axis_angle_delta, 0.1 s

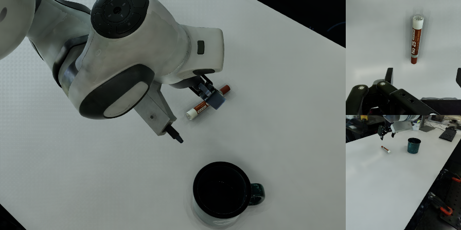R 654 -99 112, 43 -8 -90, 20 98 1, 88. Camera 297 -318 769, 36 30 -89, 63 -77 0

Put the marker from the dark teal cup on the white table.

position: -1.1 0.1 -0.1; rotation: -0.01 0.89 0.45 1.1; gripper: 8.8
